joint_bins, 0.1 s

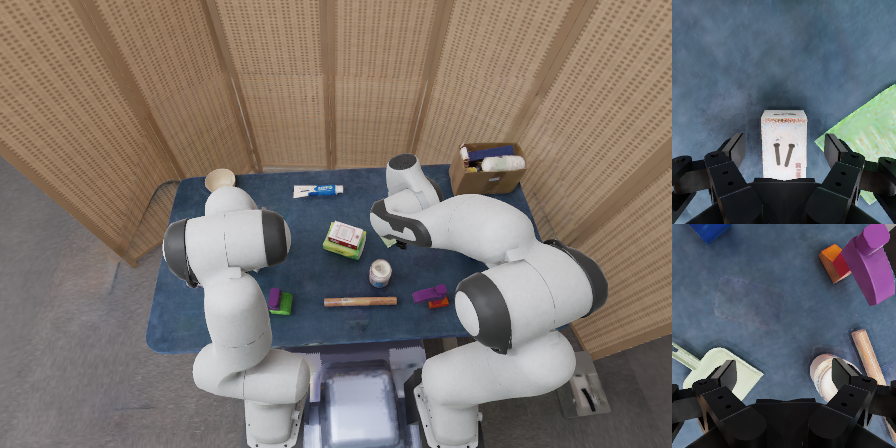R joints 11 -4 5 -140 -10 128 88, 432 -155 192, -8 -17 -98, -94 35 2, 85. L joints -8 18 19 -148 -20 164 105, 420 369 25, 0 1 -100, -87 49 1, 70. Camera -141 46 1211, 52 2 -86, 0 -100 -2

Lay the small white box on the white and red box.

126 125 127 125 127 128 125 255 128 128 128 128 128 128 128 212
